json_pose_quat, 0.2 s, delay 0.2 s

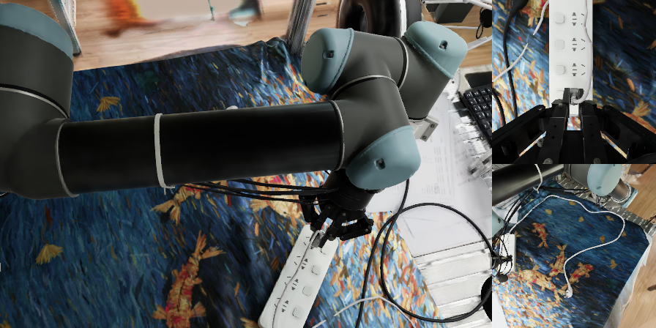R 723 -92 74, -26 -30 -92, -75 66 0, 13. Camera 484 -273 809, 18 42 -89, 97 -24 8
{"arm": {"position": [0.723, -0.092, 0.074], "rotation": [0.183, 0.402, -0.893, 0.083], "gripper": 0.013}}

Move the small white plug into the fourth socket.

{"arm": {"position": [0.724, -0.091, 0.071], "rotation": [0.184, 0.403, -0.893, 0.081], "gripper": 0.000}}
